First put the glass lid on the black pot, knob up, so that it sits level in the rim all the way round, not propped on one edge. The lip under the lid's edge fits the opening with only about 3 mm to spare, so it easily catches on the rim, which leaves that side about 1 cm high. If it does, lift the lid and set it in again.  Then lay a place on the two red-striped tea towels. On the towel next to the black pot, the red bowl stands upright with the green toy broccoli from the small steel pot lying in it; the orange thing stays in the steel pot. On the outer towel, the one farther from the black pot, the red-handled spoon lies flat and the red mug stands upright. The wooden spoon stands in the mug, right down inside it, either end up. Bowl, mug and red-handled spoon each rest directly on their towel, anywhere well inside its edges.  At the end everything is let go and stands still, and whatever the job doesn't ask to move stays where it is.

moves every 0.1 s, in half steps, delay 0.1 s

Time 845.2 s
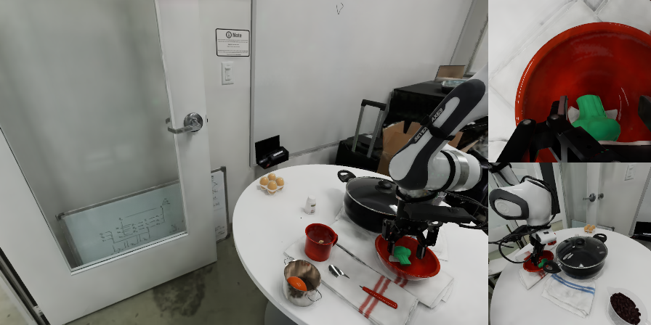C528 R614644370495594467401500515068e637479336

R506362515
R509336507
R512340496494500501500
R514354484494500501500
R517388475494500499500
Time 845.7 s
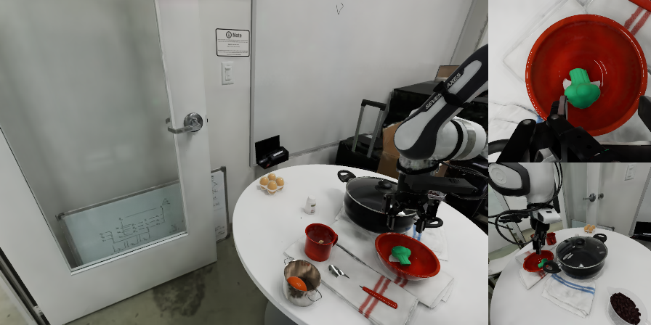C528 R613622379495595469401499514068e642469332

R516416471494502499500
R515442467494502499500
R513458468494500499500
R513468468494500499500
R512472470494500499500
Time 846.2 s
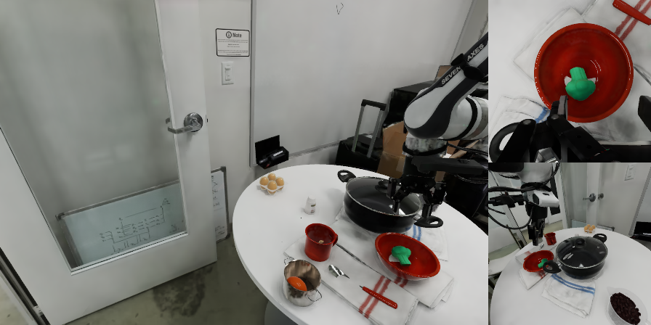C528 R614614379494595469401499515068e645461329

R510474470494500499500
R508474473494500499500
R508472473494500499500
R507474477
R504480485
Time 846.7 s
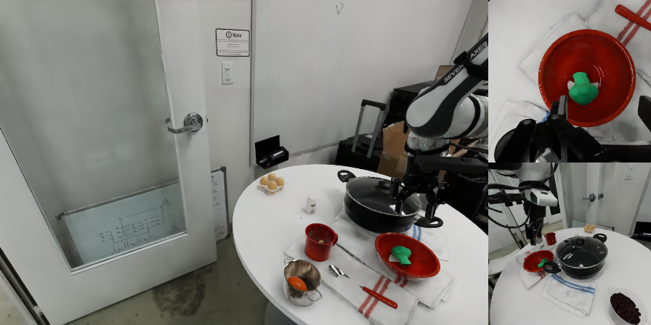C528 R614612376495594467401500515068e646460327

R503490492
R502498498
R502504500
R500506502
R499506504
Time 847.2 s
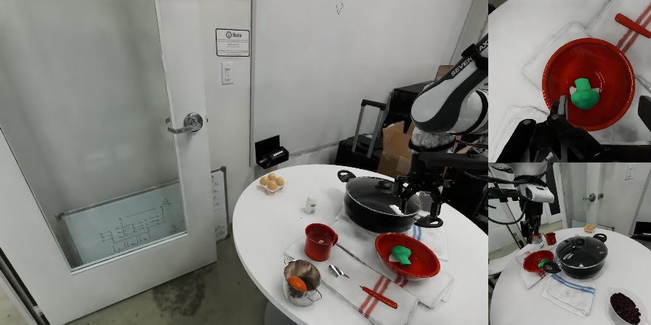C528 R615611375495594466401500515068e647458326

R499504504
R499504504
R499504504
R499504504
R499504504
R499504504
R499504504
R499504504
R499504504
R499504504
R499504504
R499504504
R499504504
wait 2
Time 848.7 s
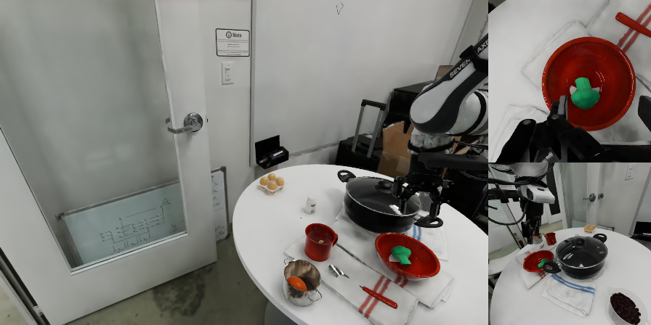C528 R615611375495594466401500515068e647459326

hold
hold
hold
hold
hold
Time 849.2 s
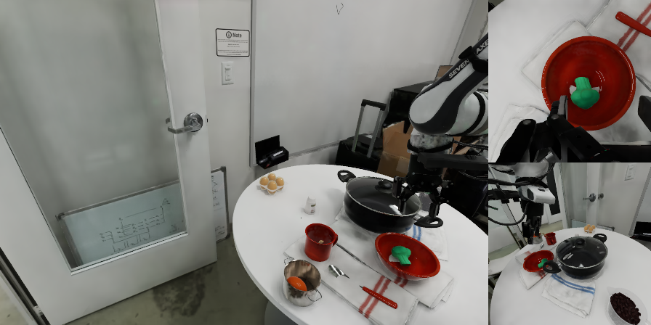C528 R615611375495594466401500515068e646459326

hold
hold
hold
hold
hold
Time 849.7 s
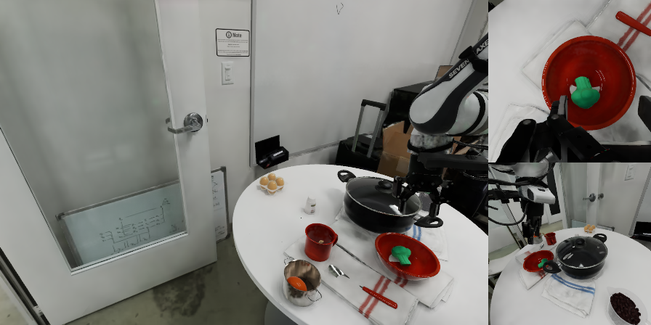C528 R615611375495594466401500515068e646459326

hold
hold
hold
hold
hold
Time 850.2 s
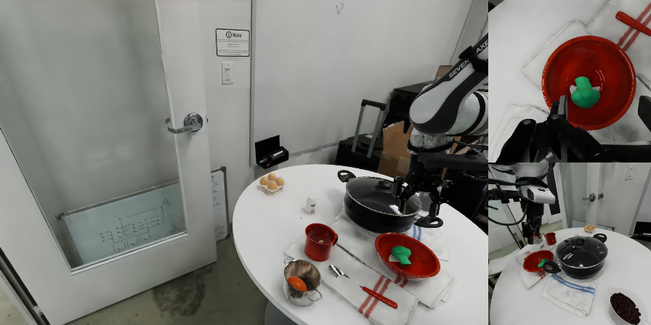C528 R615611375495594466401500515068e646459326

done
